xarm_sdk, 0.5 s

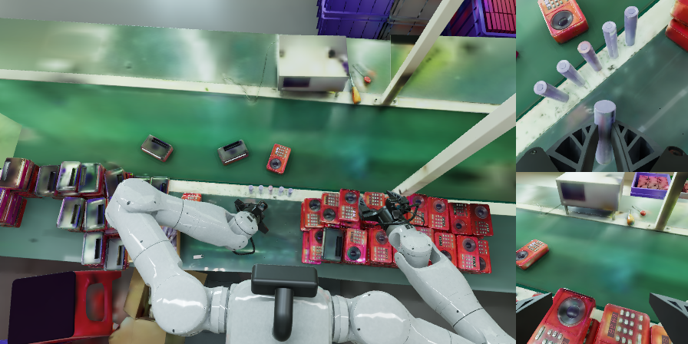R 366 -315 226, 79 21 -58, 27 -96 1, 89. L 329 69 89, 47 -19 -86, -64 -75 -18, 17. Camera 29 48 1366, 33 2 -94, 7 -100 0
right.set_servo_cartesian([365.5, -315.1, 225.5, 179.4, -54.5, 15.9])
right.set_gripper_position(845)
left.set_servo_cartesian([329.5, 68.6, 88.7, -168.5, -28.3, -45.7])
left.set_gripper_position(163)

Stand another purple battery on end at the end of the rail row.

left.set_servo_cartesian([389.4, 121.4, 78.0, -171.6, -66.7, -26.3])
left.set_gripper_position(0)
